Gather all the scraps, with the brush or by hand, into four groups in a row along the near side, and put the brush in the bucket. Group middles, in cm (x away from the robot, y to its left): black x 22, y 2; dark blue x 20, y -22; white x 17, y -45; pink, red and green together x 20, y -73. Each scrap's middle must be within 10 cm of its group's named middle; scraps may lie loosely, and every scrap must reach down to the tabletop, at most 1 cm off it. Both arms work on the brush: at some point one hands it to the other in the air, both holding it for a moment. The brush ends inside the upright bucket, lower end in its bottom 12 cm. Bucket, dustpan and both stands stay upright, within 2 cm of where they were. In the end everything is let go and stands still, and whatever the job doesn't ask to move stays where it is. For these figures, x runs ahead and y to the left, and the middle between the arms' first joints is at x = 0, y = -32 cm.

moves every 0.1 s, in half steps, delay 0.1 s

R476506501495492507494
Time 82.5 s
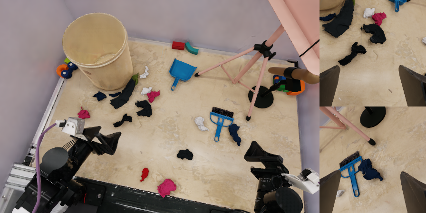C572 R591650259549527583568548445090 L455652279543533584588463470090

R451512499490486514494
R428518495486478521491
R421518491482478524495
R423522482477480527491
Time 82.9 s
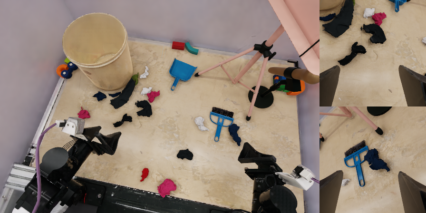C572 R583652259539532586571549450082 L455652279543533584588463470090

R422528476471480530494
R419532471467480531500
R414534467463478531500
R412534464459478530500
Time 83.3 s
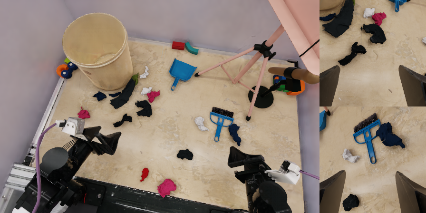C572 R570655257523547586570553453075 L455652279543533584588463470090

R413534460457478531500
R413532458455480529500
R414532455454482527500
R414528453452484524500
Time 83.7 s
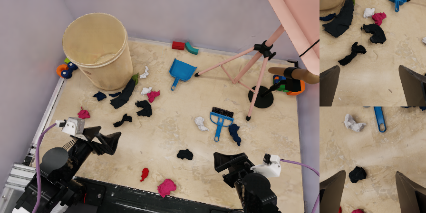C572 R557659252504565576570552451075 L455652279543533584588463470090

R416526453451486520500
R420524454452490517500
R424522453454492513500
R430522454457496508500
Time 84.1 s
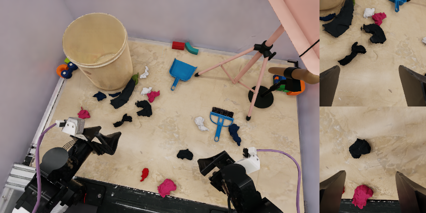C572 R543664246491581558571546446075 L455652279543533584588463470090

R433520456456496506500
R437516457460498504500
R439516457462500501500
R440516454463500497500
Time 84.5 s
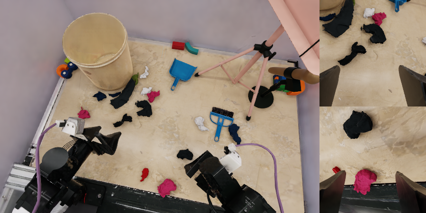C572 R532667241487591539573536441075 L455652279543533584588463470090

R442516454462502493500
R445516456464504491500
R447518457463504489500
R451518454467504486500
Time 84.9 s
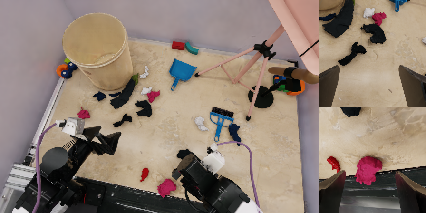C572 R521670236488597523575524438075 L455652279543533584588463470090

R457516455469504486500
R472512461475504486500
R481508465479506488500
R488506468481506487500
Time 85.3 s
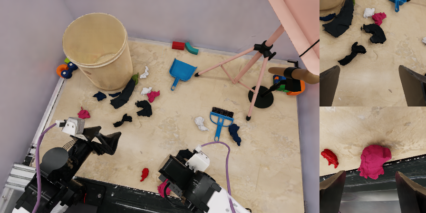C572 R512672232491599511576514436075 L455652279543533584588463470090

R488506470483504487500
R490508471485502487500
R499506476487502486500
R504504477488502488500
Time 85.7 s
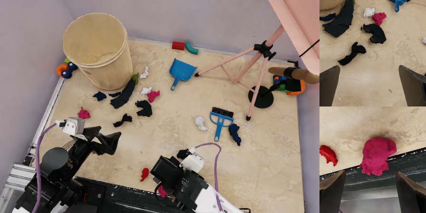C572 R508673230494600506576509435075 L455652279543533584588463470090

R504504477490502488500
R501504475490502488500
R499506476489502486500
R504504479490502488500
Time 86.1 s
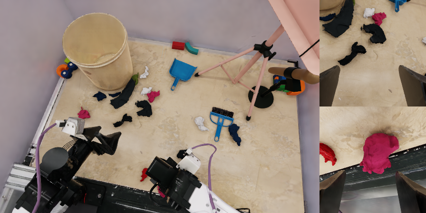C572 R506674228496600504576506435075 L455652279543533584588463470090

R511502484492502489500
R517500484492502489500
R517500484494502491500
R517500484494502491500
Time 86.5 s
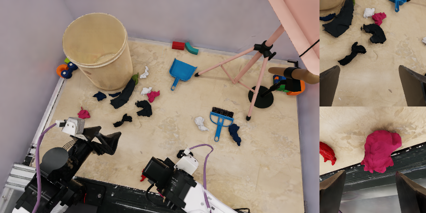C572 R505674228497600502576504435075 L455652279543533584588463470090

R517500484494500491500
R516500487494500491500
R512500490495500493500
R505500495
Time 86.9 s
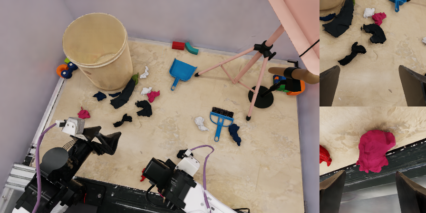C572 R506674227499600500575501434075 L455652279543533584588463470090

hold
hold
hold
hold
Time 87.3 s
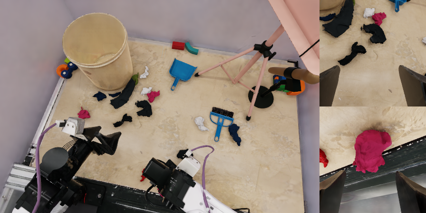C572 R507674226501600499575498434075 L455652279543533584588463470090

hold
R500516502
R500532502
R502548502
R504560499
R502558502502500502495
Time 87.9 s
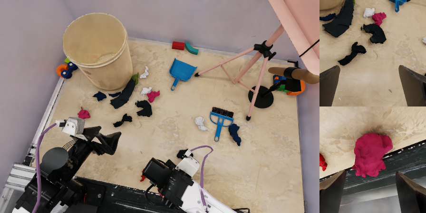C572 R507678226502600498575497434075 L455652279543533584588463470090

R497552505503500504495
R495544505505500505492
R495538505503500506492
R499528504503500504492
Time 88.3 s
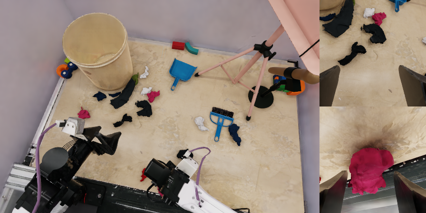C572 R508684226502600498575497434068 L455652279543533584588463470090

R499518504503500504492
R500512502503500504492
R504510501502500502492
R504510499502500500492
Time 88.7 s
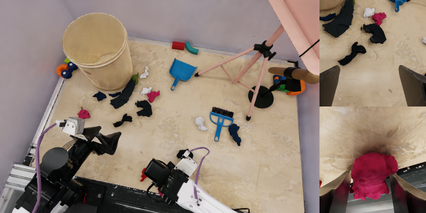C572 R507686226501600499575499434057 L455652279543533584588463470090

R504508499502500500492
R504508499502500500492
R504508499500500500492
R504506499500500500492
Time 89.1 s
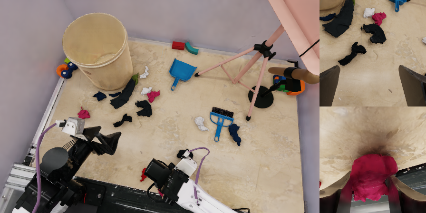C572 R507686226501600499575499434046 L455652279543533584588463470090

R504504499500500500492
R504504499500500500492
R504504499500500500495
R504504499500500500506
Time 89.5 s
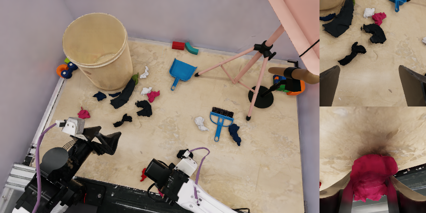C572 R507687226501600499575499434044 L455652279543533584588463470090

R504480499
R504456499
R504430499
R504404501
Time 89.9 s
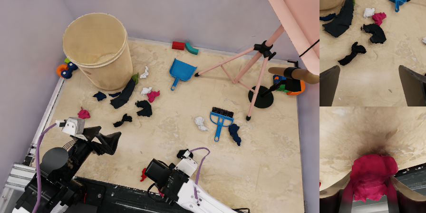C572 R507686226502600499575498434044 L455652279543533584588463470090

R507386505503498504500
R519384503502496502500
R549398501500492498500
R572410503497488494500
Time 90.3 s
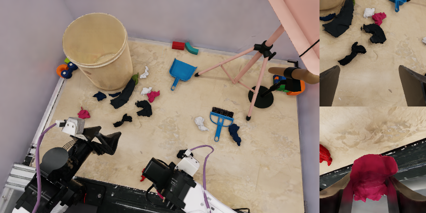C572 R506672227499600501576502434044 L455652279543533584588463470090

R574430504497490494500
R585446506497486496500
R589460505500482498500
R576472506500484498500
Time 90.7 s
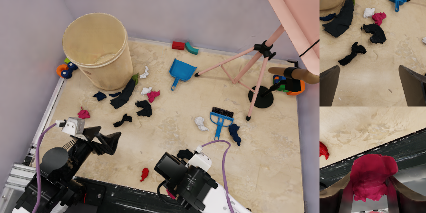C572 R516664229500600500577500436044 L455652279543533584588463470090

R586486502497482496500
R588496502497480496500
R598502504497480496500
R599500506500480498500
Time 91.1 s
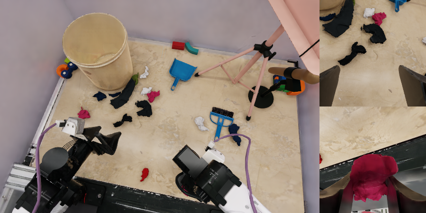C572 R527663231500600500579499439044 L455652279543533584588463470090

R591498505500476500500
R586500504500474500500
R582500505500476500500 L497504515499502504495
R580500503500476502500 L495510529500502508495
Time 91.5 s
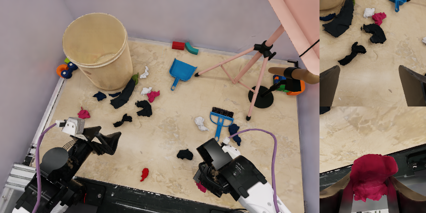C572 R541665233501600499582499443044 L455652279543533584588463470090

R576498504500476502500 L490514543501504514492
R574496506502476502500 L493506548505510515492
R571496507502476502500 L491494551511514516492
R571496507502474502500 L490486553515518515492
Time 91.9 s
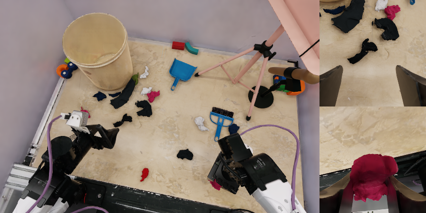C572 R553666235501600498585499447044 L452659284538543582591467475080

R571496509502476502500 L486482556518520517494
R571496509502476502500 L483476558519522517500
R573496510504476501500 L477474559520524519500
R574498512504476501500 L473470560522526520500
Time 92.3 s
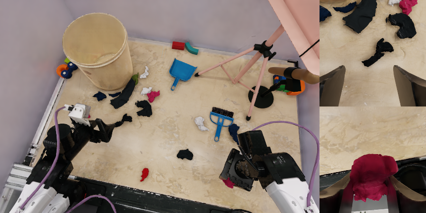C572 R564666236501600498588499452044 L446665289537550578593474473073

R576498516504476501500 L467474559522528520500
R577498518502476502500 L462478558520528521500
R582500523502474502500 L458480557522530520500
R585498529506474501500 L456482557522530520500
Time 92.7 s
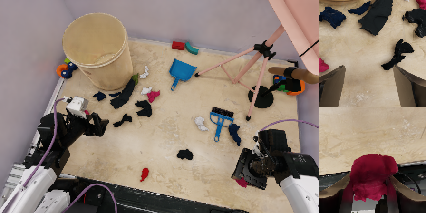C572 R575667237500600497590499457044 L439669295537555575593482468073

R588508534508474500500 L458484555522530518500
R590518534510476500500 L461484554521530516500
R571518529508478500500 L476476545523526512500
R556534528510480498500 L479476549523524512500
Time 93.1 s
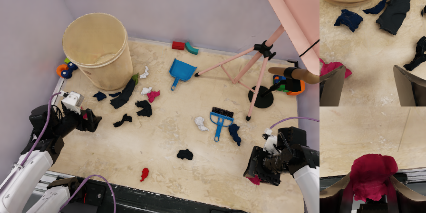C572 R587670238499600495593499462044 L430673300539557572591488461073

R544546528510480498500 L478478553522524510500
R533540524510484498500 L481478548520520508500
R523548514506490499500 L480480557520518506500
R515546513508494498500 L489478557522518506500
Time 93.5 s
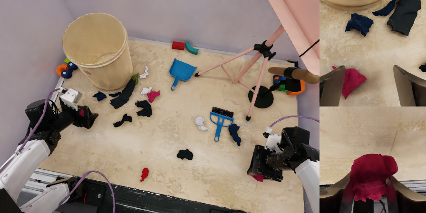C572 R593676240499600497595500468044 L426675305541557571589492455073

R511538514508496498500 L492476556520516506500
R510532512506496499500 L498474555519512504500
R511522514506496499500 L508468551519510504500
R509518513506498499500 L512468551517510503500
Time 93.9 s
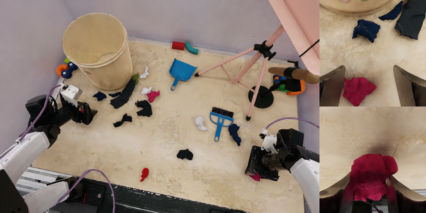C572 R593682241499600497595500470043 L424676310543556571588494452073

R508516509 L515470548515508503500
R505512507 L514470540513508502500
R505506507504498499529 L513472536513506502500
R505502505504498501529 L511474535511504502500
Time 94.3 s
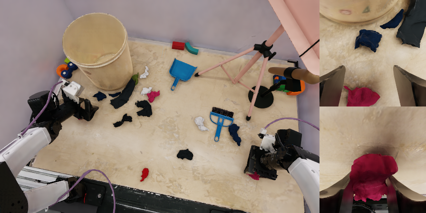C572 R593684241500600498595500470046 L426676313544555571586496450073

R505502505502498502522 L513476538511504502500
R505500503 L513476538510504500500
R505500503 L508474533510502500500
R505500503 L505474528510500500500
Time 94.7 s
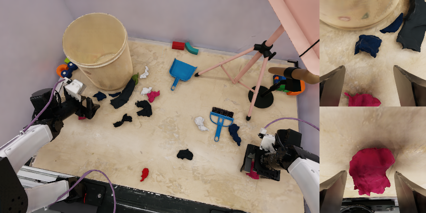C572 R594685241500600499596500470072 L427676316545555571586497448073

R503498504 L505472524510500500500
R501498504 L506474521510502500500
R501498504 L506474521508502500500
L506474521508502498500
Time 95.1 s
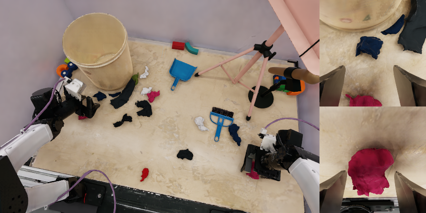C572 R594685241499600499596500471072 L427676316544555571586497449073

R501498504 L504476520508502498500
R501498504 L502484512506500499500
R503498504 L503494504
R503498504
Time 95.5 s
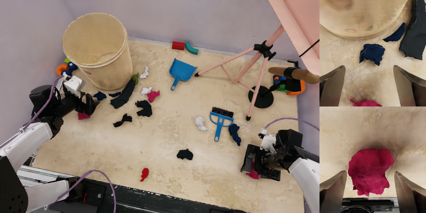C572 R594685241499600499596501471072 L427673319544552573586499449073

R501498504
hold
hold
hold
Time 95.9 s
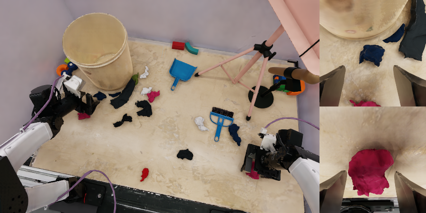C572 R594685242499600499596501471072 L427673319544552573586499449073

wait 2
L508506498498494500500
L514512499498484500500
L513520502498476500500
L504530501498468500500
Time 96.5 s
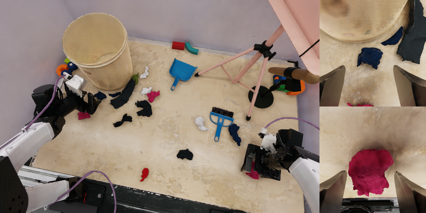C572 R594685242499600500596501471072 L430673320544552574586499450073

L491534506500468502500
L486534513500472502500
L487542515500480502500
L488548512498486502500
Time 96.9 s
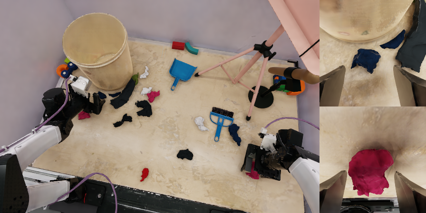C572 R594685242499600500596501471072 L431676321536552578591499459073

L492548510498490502500
L495546507498492502500
L495538507500494502495
L495534505500494502495
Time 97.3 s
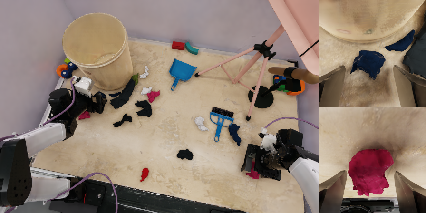C572 R594685242499600500596501471072 L431682323533552579592499462073

L493534495500496502492
L493536487498496502492
L495532485498496502492
L495528485496496501492
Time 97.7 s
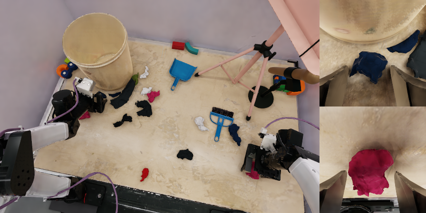C572 R594685242499600500596501471072 L431685324533550580593500462063

L495528483494496501492
L495528483492496502492
L493528483490496502492
L493528483490496502492
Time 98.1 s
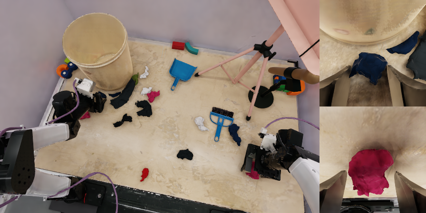C572 R594685242499600500596501471072 L431685324533549581593500462053

L493528483490496502492
L493528483490498502492
L495528483490498502492
L495526483488498502495
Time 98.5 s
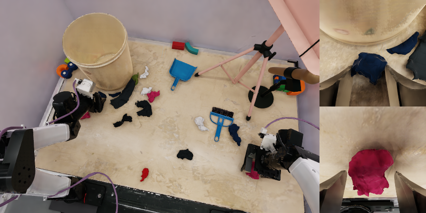C572 R594685242499600500596501471072 L432684325533547582593500463048

L495526483488498502495
R500486500 L494508477488498502506
R500472500 L490488469488498502500
R500456498 L489468465488498502500
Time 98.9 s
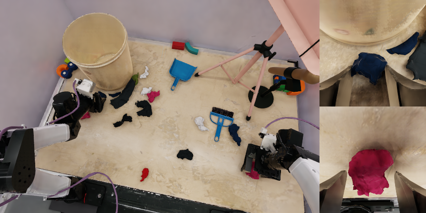C572 R594684242499600500596501471072 L431684324533548582593500463047

R499446496 L489450465490500502500
R493438497502494500500 L492432477
R490432500502488500500 L490420488
R484438511504480501495 L492404491511506502500
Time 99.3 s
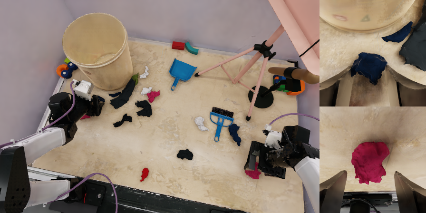C572 R595676244500600502596500471072 L431681317531555578593497465047

R478444523504472501495 L497388493517512503500
R472460536504466501492 L506376491525518501500
R470474544505462503494 L516372487529524501500
R469488549505462503492 L532386476531530500500
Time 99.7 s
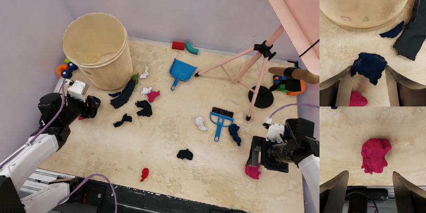C572 R593670250501600506598500481065 L430672314532553578593499463047

R471502550503462504493 L545400467531534500500
R473510548503464504495 L563420455529538501500
R475510552505466503500 L575444445526542499500
R482506544507472503500 L573464447520538500500
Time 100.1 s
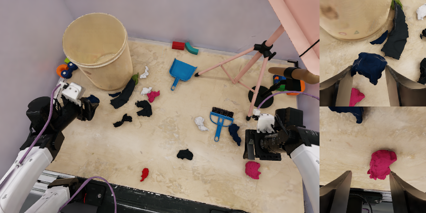C572 R588669258499600507600501499057 L436660308542543580587505451047

R484506546509474502500 L577476447518540499500
R484508546509474502500 L578476449518540499500
R483510548508472500500 L583476443518542499500
R480512553511472502500 L585478443516542499500
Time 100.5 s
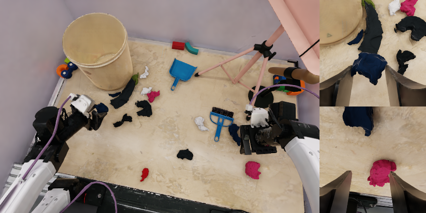C572 R587670263498600509600501508057 L445661300553542574579506439047

R480512555511472502500 L585482443514542499500
R483510548511474502500 L572486450510536500500
R485510548509476502500 L571492448506536501500
R484510546509476502500 L571494448504536499500
